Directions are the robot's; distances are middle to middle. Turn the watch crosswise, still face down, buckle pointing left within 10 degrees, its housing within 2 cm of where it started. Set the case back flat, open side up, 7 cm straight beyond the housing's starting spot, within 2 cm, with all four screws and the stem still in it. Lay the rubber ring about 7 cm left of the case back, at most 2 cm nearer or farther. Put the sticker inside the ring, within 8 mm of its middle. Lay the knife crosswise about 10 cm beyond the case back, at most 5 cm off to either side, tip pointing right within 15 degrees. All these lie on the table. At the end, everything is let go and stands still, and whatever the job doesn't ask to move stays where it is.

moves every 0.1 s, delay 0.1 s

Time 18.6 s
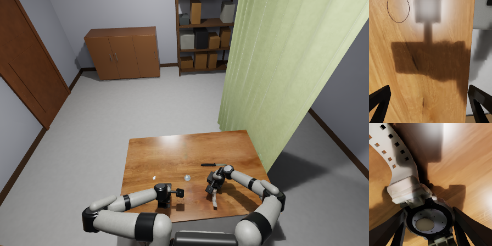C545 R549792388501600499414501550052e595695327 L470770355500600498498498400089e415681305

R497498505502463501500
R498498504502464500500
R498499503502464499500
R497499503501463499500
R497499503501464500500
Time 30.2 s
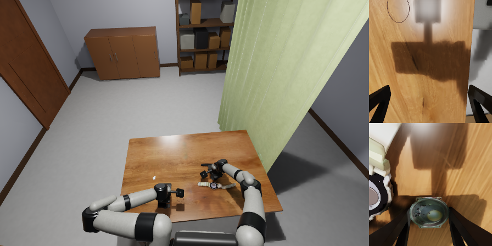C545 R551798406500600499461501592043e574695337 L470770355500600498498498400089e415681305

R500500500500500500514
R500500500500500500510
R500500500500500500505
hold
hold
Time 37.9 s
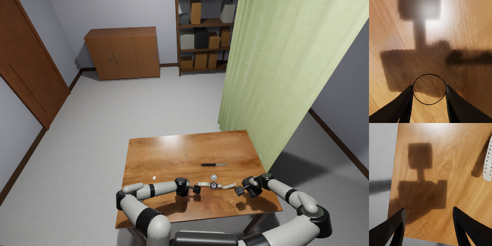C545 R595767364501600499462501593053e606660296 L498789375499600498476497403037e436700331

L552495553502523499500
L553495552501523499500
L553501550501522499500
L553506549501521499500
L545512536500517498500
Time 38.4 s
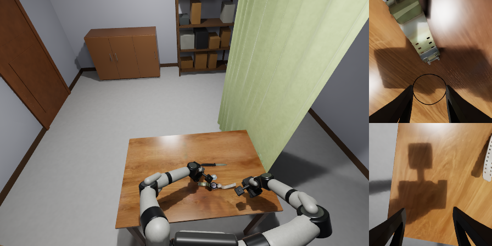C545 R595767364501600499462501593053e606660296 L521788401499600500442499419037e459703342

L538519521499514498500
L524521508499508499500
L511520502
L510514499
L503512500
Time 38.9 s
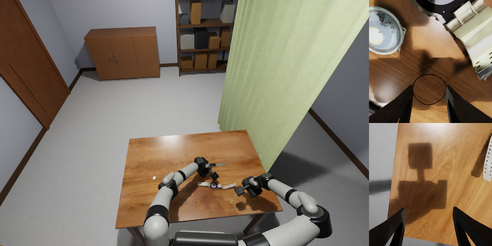C545 R595767364501600499462501593053e606660296 L532795409498600500430499429037e479708344

L505507500
L505504500
L504502500500501498514
L503501500500501498509
L502502500
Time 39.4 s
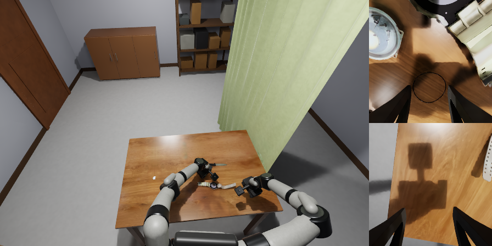C545 R595767364501600499462501593053e606660296 L532798409498600499430498429042e481709344

L503502501
L502501500
hold
hold
hold
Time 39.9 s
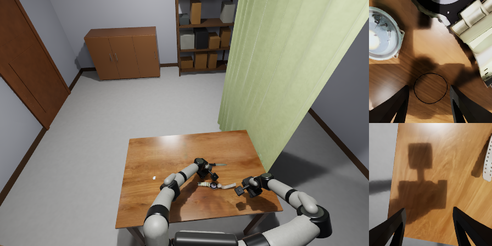C545 R595767364501600499462501593053e606660296 L532798409499600499430499429047e481709344

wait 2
L500491500
L500481500
L498471501
L490464504
L477474502501497502500
L465487500500496502500
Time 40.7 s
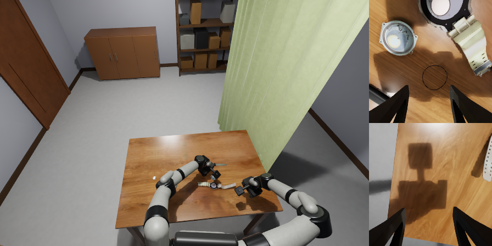C545 R595767364501600499462501593053e606660296 L535787408503600500429502430047e475705344

L442498498499494503500
L430501497500492503500
L424502496500491503500
L426498499501491502500
L427498498501492501500
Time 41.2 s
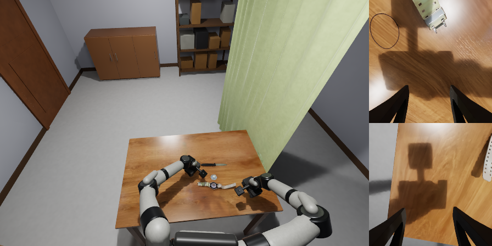C545 R595767364501600499462501593053e606660296 L512786407501600499435500424047e456701342

L427499496500493501500
L427499495500493501500
L430499495500493501500
L431498495500493501500
L431499495500492501500
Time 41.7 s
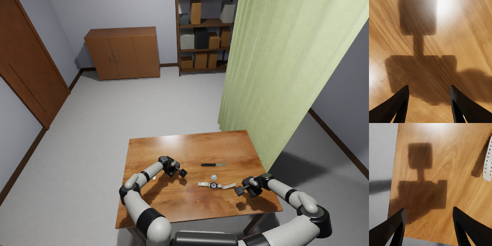C545 R595767364501600499462501593053e606660296 L478786406501600499445500416047e438696334

L432502496500492500500
L433507495500492500500
L450515494499494501500
L467517495499496501500
L485514498
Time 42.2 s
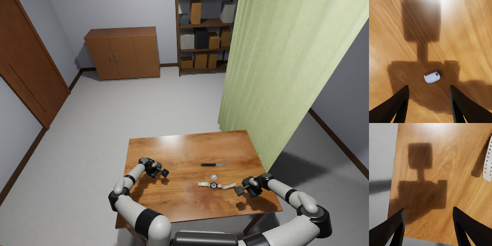C545 R595767364501600499462501593053e606660296 L445788405500600499456499410047e429694327

L497511500
L501506502
L500503502
L498501501
L498501501
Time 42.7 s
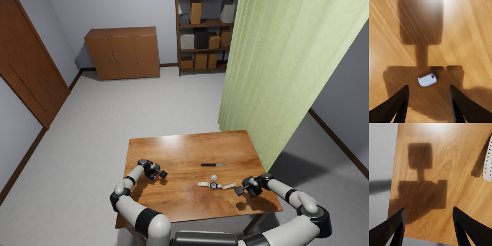C545 R595767364501600499462501593053e606660296 L444792405500600499457499410047e430697328

L498500501
L498500501
L498500501
L498500501
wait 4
L499506501500500500495
L499512502500499500495
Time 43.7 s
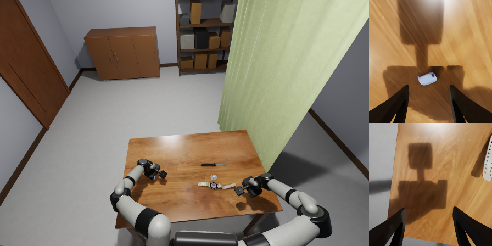C545 R595767364501600499462501593053e606660296 L443792405500600499457499410046e430697328

L501515500
L502515499
L501510501
L501507501
L501503500500500500495
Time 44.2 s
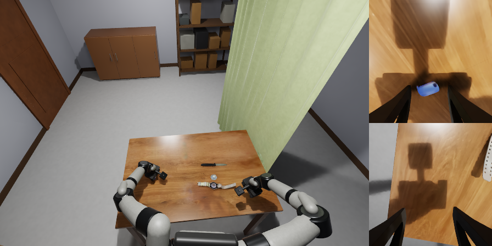C545 R595767364501600499462501593053e606660296 L443798406500600499457499410042e432701329

L501501500500500500495
L501501499500500500495
L500501499500500500495
L500501499500500500495
L500501499500500500495
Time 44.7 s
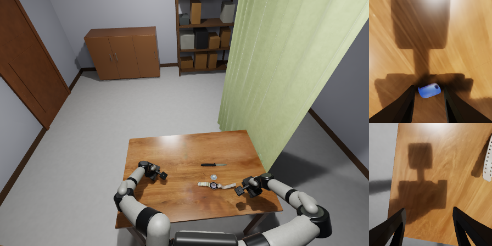C545 R595767364501600499462501593053e606660296 L443798406500600500457500410033e432701330

L500501499500500500495
L500501499500500500495
L500500499500500500495
L500500499500500500495
L501500500500500500495
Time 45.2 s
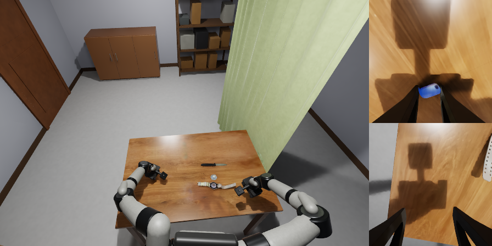C545 R595767364501600499462501593053e606660296 L443799406500600500457500410024e432701330

L501501500500500500495
L500500500500500500495
L499500500500499500495
L500494500500500500509
L500487500
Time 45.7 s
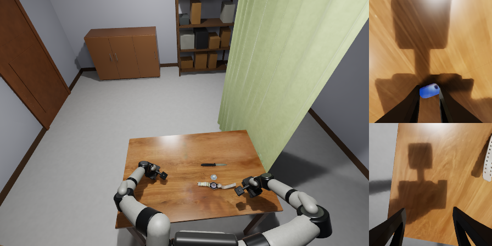C545 R595767364501600499462501593053e606660296 L444798406500600500457500410022e432701330

L501482500
L495479502
L496484503
L497492501
L498498499
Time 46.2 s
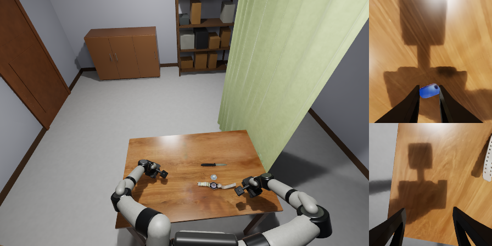C545 R595767364501600499462501593053e606660296 L445793406501600501457501410022e430698328

L498498500
L498498500
L498498500
hold
hold
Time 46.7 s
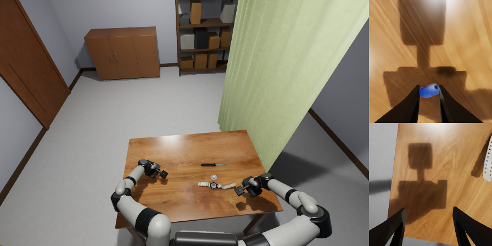C545 R595767364501600499462501593053e606660296 L445793406501600500457501410022e430698328

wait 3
L502495501
L505492501
L520487502500502500500
L536486503500504500500
L552489505500506500500
L561494506500507500500
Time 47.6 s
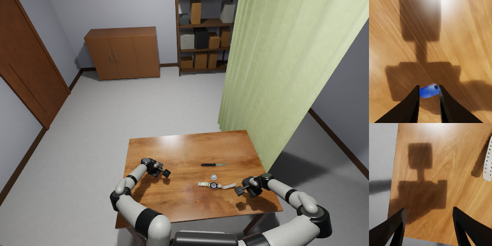C545 R595767364501600499462501593053e606660296 L449789405500600499456499410022e430695328

L569499505500508499500
L568500505501508499500
L565500506501508500500
L565500506500508500500
L567500505500508500500
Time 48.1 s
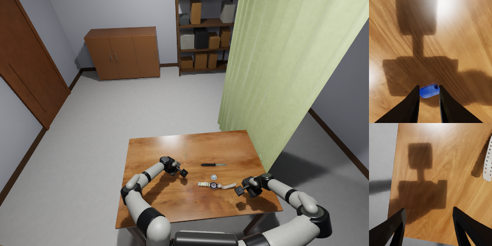C545 R595767364501600499462501593053e606660296 L482788407500600499445499417022e441698335

L565500506501507500500
L564500505501507500500
L566501505500507500500
L566501505500507499500
L566501504500507498500
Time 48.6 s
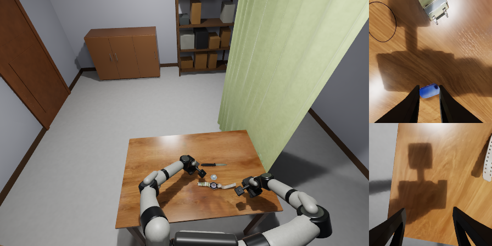C545 R595767364501600499462501593053e606660296 L513787409499600500435499424022e459703342

L554506501500506499500
L543509500500505499500
L524513498
L511514498
L503512499
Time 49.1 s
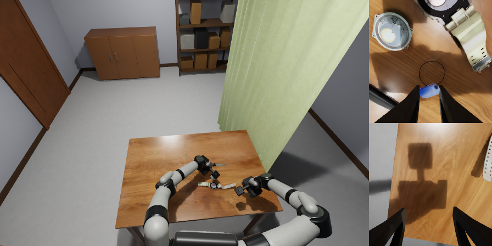C545 R595767364501600499462501593053e606660296 L533789409500600500429500429022e476706345

L501509501
L503504501
L503502501
L505501501
L504501501
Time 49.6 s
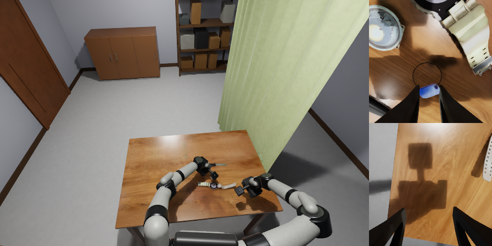C545 R595767364501600499462501593053e606660296 L531793409499600499430498429022e477708344

L504501501
L502501500
hold
hold
hold
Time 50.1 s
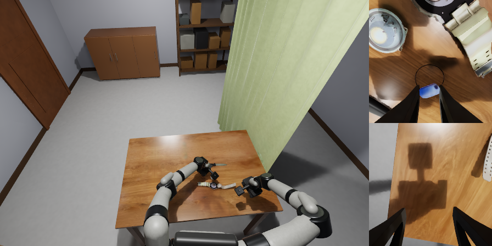C545 R595767364501600499462501593053e606660296 L532793409500600500430500429022e477708344

hold
L500502501
L500505501
L499508501
L499510500
L500508499
L500506499
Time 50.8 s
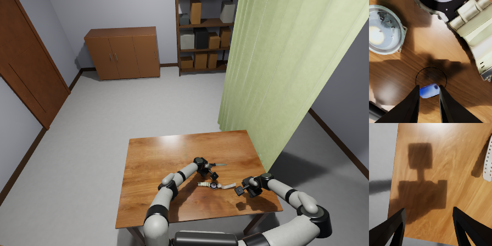C545 R595767364501600499462501593053e606660296 L532796410500600500430500429022e479709344

L500504500
L500503500
L500501500500500500514
L500500500500500500507
hold
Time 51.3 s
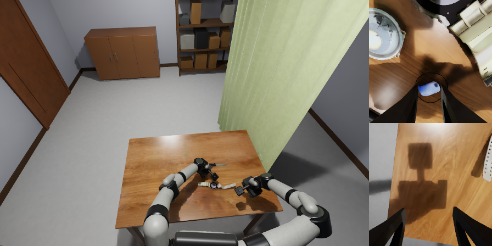C545 R595767364501600499462501593053e606660296 L532798409500600500429500429027e480710344

hold
hold
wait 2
L499494500
L499488500
L501476499
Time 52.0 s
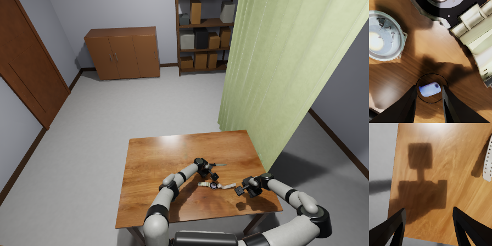C545 R595767364501600499462501593053e606660296 L533797409501600500429500429029e480710344

L496467501
L488461498
L481460494
L464465486499499502515
L451469480499498503516
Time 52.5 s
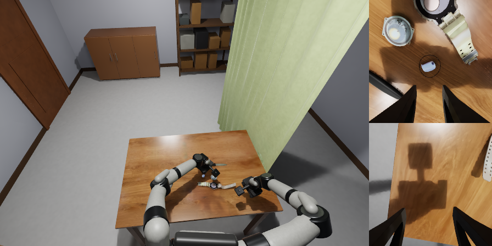C545 R595767364501600499462501593053e606660296 L533781407503600500429502430029e470703345

L442482475499498503525
L440491475500498503517
L445498476500499502510
L452500478
L469500486
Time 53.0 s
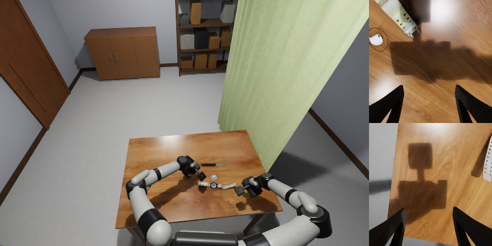C545 R595767364501600499462501593053e606660296 L509773397500600500429500429059e445693338

L482500490
L494500495
L501500495
L501500497
L502500497
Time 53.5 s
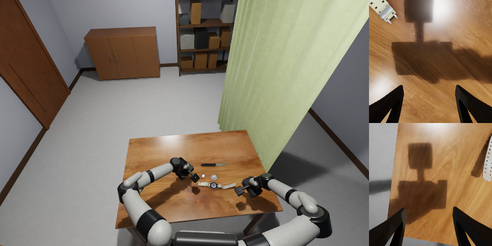C545 R595767364501600499462501593053e606660296 L499772394499600500430500428059e438690333

L502500497
L502500497
L501501497
L501501498
hold
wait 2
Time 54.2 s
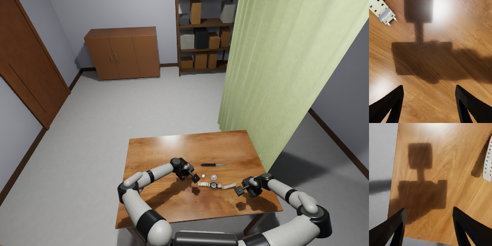C545 R595767364501600499462501593053e606660296 L499773394500600500430500429059e438690333

hold
hold
hold
hold
hold
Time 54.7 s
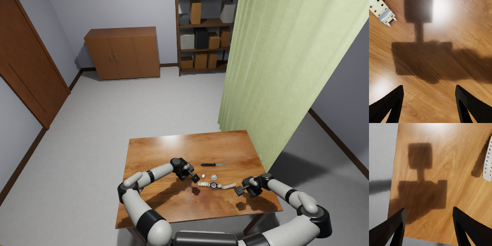C545 R595767364501600499462501593053e606660296 L499773393500600500430499429059e438690333

hold
hold
hold
hold
hold
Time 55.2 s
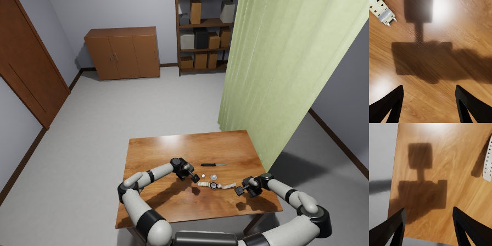C545 R595767364501600499462501593053e606660296 L499773393500600500430499429059e438690333

done
